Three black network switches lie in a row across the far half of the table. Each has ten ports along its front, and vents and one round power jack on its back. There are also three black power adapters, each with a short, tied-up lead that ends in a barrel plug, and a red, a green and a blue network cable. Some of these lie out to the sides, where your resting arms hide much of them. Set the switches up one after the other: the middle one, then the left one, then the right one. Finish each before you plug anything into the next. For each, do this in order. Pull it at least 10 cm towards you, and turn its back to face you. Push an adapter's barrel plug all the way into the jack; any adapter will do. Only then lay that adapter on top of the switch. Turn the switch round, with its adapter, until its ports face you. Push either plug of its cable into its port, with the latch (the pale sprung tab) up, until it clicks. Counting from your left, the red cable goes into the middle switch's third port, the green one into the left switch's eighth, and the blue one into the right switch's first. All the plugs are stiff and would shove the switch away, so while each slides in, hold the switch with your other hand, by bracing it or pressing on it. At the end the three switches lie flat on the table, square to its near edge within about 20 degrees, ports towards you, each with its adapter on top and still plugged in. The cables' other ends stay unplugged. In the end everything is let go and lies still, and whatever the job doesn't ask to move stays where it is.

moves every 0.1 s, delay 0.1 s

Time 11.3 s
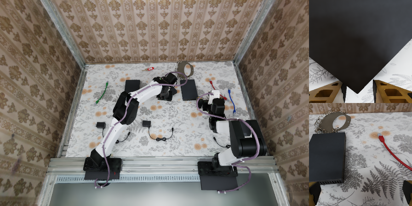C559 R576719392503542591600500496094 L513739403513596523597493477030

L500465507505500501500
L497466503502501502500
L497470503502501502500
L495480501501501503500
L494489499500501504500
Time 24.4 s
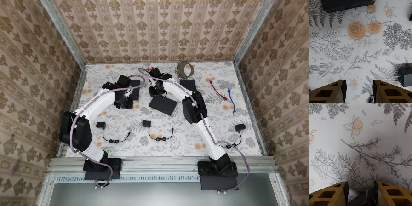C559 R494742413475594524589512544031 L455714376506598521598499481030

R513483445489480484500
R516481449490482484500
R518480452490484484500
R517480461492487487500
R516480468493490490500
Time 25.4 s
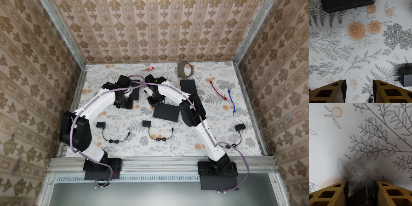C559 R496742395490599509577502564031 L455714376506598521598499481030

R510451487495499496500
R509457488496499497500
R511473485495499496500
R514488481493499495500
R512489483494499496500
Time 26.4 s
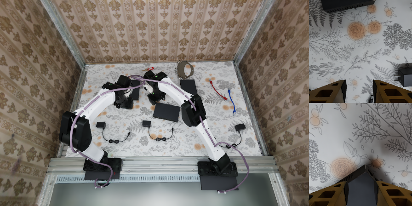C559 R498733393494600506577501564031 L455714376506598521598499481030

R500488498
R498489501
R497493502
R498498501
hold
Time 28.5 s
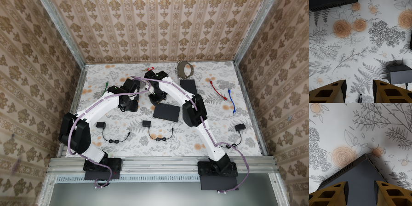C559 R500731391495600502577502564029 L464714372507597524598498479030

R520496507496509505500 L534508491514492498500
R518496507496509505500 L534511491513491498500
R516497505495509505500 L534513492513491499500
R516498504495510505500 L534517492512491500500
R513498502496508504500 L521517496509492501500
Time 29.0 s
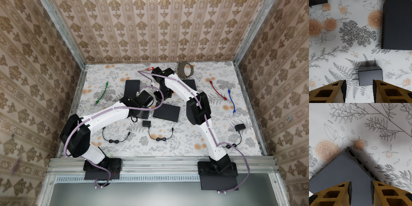C559 R507731393492600499581507558023 L480717364509593536598498480030

R513498502495508504492 L522513498510492500500
R513497503495509504492 L527507499512492498500
R515497503495510504495 L536504498514492497500
R515497502495509504500 L533502498512494497500
R517498500494509503500 L534500499513493496495
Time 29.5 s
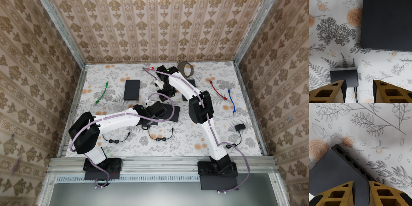C559 R512731395489599496585511552015 L491721360508590544599500483030

R518498499493509504500 L535501498514492496495
R519498499493510504500 L540505493514492497500
R521498498492511504494 L542507490514493497500
R522497498492511503494 L540506491515492497500
R521497497492511503500 L538505492515492497500
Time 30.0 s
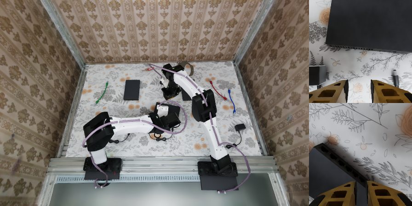C559 R517731397485599494588516545010 L507724354508584553599499486026

R521497496491510503500 L533508492515492498500
R519497495491510504500 L525510493514493499500
R518497494491509503500 L517511494512493501500
R515497494492509503500 L512510496511494501500
R511497494493507502500 L507505499509495501500
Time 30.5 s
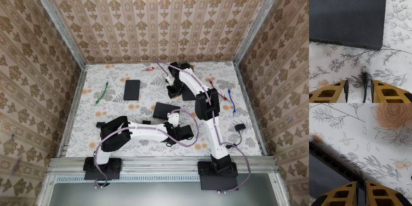C559 R524731398482598490591520537009 L520728349507578562600498490026

R510498494493507503491 L500507500508496502500
R511498494493507503491 L497509501507497502500
R512498495493507503500 L496512501506497503500
R512498495493507502500 L496514500506498503500
R511499494493507502500 L496514500505499503500
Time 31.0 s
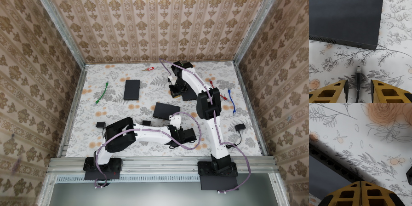C559 R526730398480597489592523533000 L522730348506576565600499493026

R510499494493507502500 L497514500505499503500
R510499495493507502500 L497514500505499503500
R509499495493506502500 L495514499505499503500
R507499495494506502500 L495511499505499502500
R505499495494505502500 L495507500505499502500
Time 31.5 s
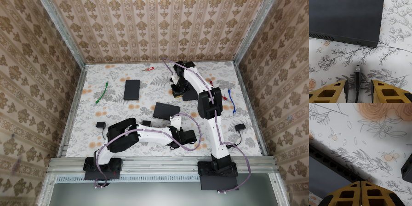C559 R529730398479597487592524530000 L522733348505575565600499493026

R504499496495505502500 L494508500505499503500
R504499496495504501500 L493508500505499503500
R504500496495504501500 L493508500505499503500
R504500497496504501500 L493508500504499503500
R502502498497503501500 L495505500503499502500
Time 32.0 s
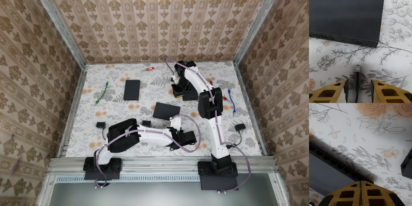C559 R530729398478596485593526527000 L522734348504574567600500494026

R501503498 L498502501
R500504498
R499504499
R500504499
R500504499
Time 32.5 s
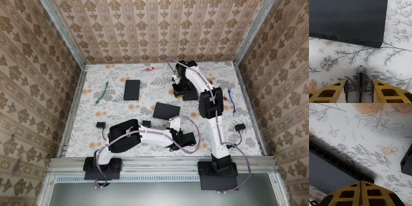C559 R530729397476596484593527524000 L521735348503572569600501495026

R500504499
R500504499
R500504499
R500504499
R500504499
R500503500
R500502501
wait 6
R501509497498500499500 L501504502499502500500
R503516494495500498500 L502508505
R502515494496500498500 L501508505
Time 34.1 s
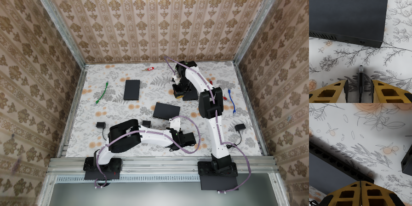C559 R530730397477596483593527524000 L521735348503572569600501494026

R503517493495500498500 L501509505499503500500
R503515493495500498500 L501509503
R503514494496500498500 L501508504
R503511495497500499500 L502506504
R503509495497500499500 L501505504
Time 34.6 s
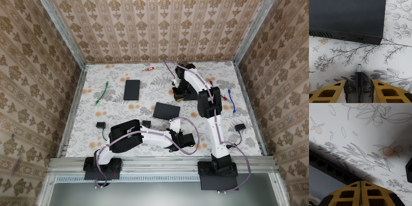C559 R531736394479595476594526522000 L521738348505571570600501492026

R502508497 L500506504
R503509497498500499500 L499506503
R503511496497500499500 L499507503
R503510496497500499500 L498507503
R503509496 L499506503
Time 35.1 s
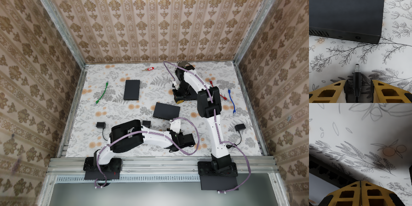C559 R532739392480594473594526521000 L522739349506571570600500492026

R503506497 L499505504
R502503499 L499504504
R502502501 L499503504
R502501501 L498503503
L498503503
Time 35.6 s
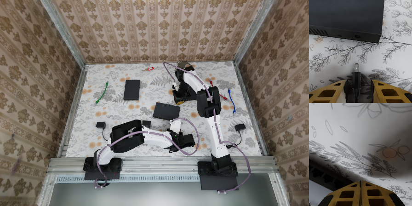C559 R532741391480594472594526521000 L522740349506571570600500491026

L498502503
L500501502
hold
hold
hold
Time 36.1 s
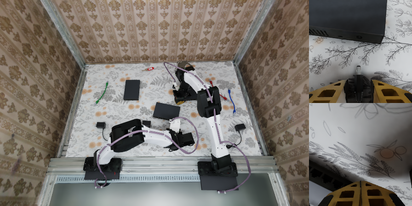C559 R532741391480594472594526520000 L522740349505572569600501491026

hold
L500499500501500500474
L500499500501500500474
L500499500501500500491
L500499500500500500493
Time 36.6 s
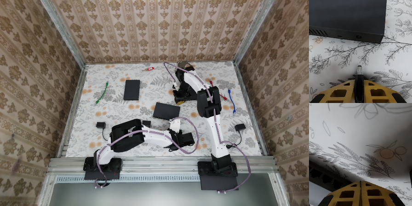C559 R532741391480594472594526520000 L522740349506573569600501491008

L500499500501500500493
L500499500501500500493
R499500499 L500488501501503498493
R498499498 L501479502501505497493
R497499497499499500500 L501471502501507496493
R497498498 L503470503501506495493
R496498498 L503477505501508495493
R495497497 L502488506500509496493
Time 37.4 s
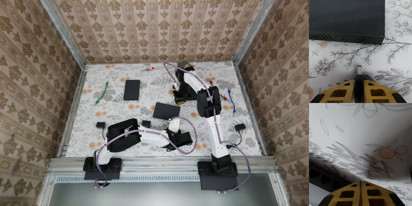C559 R532741391480594471594526520000 L520738350509572569599502485008

R494497496500498500500 L500495506499510498493
R495497496 L504493505499509497493
R495497496 L510488506500507495493
R495497496 L512486507500504494493
R494496497500498500500 L511487508500503495493
